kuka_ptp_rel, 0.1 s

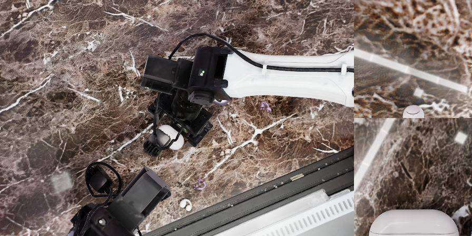R joints 60 137 112 -53 -24 -61, 227 58 34, -23 38 -90, 87 49 -2, 82. L joints -63 82 42 -43 -4 -88, 116 193 38, 11 -7 -99, 41 -91 11, 5. Camera 124 88 753, 17 -7 -98, -38 -93 0

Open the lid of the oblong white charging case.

R: PTP_REL {A1 0.11, A2 0.19, A3 -0.16, A4 0.41, A5 0.00, A6 0.06}
R: GRIP(83.1)
L: PTP_REL {A1 0.07, A2 0.56, A3 -0.04, A4 0.57, A5 0.04, A6 0.09}
L: GRIP(0.0)
